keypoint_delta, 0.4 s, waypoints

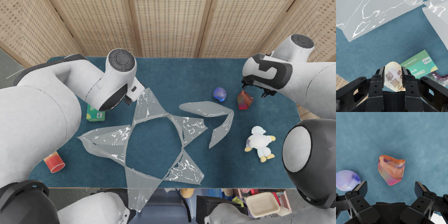R 409 757 391, 0 100 -1, 89 0 -46, 85. L -206 705 357, -28 94 19, -57 0 -82, 28. Camera 881, 1 94 35, 100 -1 0

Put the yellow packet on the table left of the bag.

R500500500504500498496500502 L400522637503497514466497472
